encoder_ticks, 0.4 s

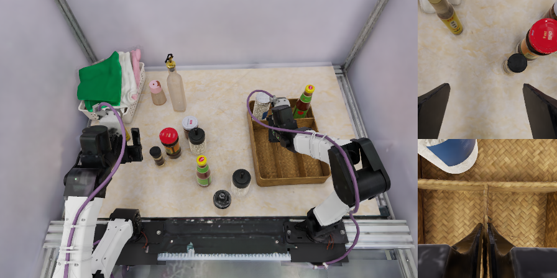R joints 20 91 45 0 13 11, 370 -204 42, 70 3 -72, 6 -100 2, 6. L joints -3 38 53 -50 -2 -1, 217 305 230, 82 1 -58, 0 -100 -1, 88. Camera -175 13 952, 50 4 -87, 1 -100 -4
2277,3084,2563,2048,2191,2172,6,2015,2480,2653,1484,2022,2034,88

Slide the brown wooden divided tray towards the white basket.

2273,3131,2616,2038,2171,2163,1,2015,2480,2653,1484,2022,2034,88
